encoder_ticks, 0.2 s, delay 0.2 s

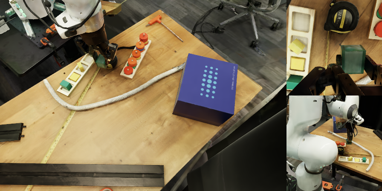R joints 0 11 -4 -139 3 152 60, 496 -38 102, 1 2 -100, 91 41 1, 34. Camera 878 -259 644, -29 34 -89, 76 65 0
2046,2173,2000,465,2080,3774,2729,34

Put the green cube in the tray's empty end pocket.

2054,2055,1986,260,2027,3852,2870,0
